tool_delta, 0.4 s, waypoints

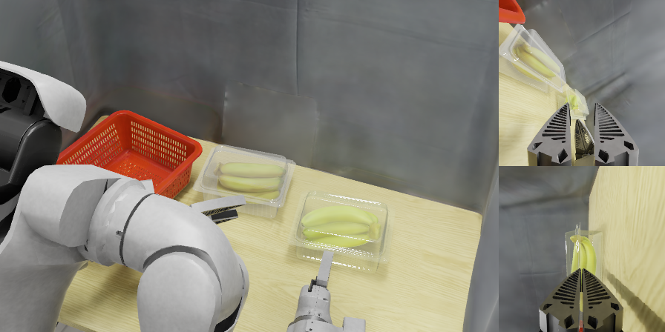R 160 1003 793, 25 7 97, -1 100 -6, 2. L -31 914 849, 91 11 39, 25 -91 -33, 59. Camera 1062, 0 68 73, 100 0 0

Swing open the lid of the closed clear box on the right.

R498498503500500500498 L446496537491503465501
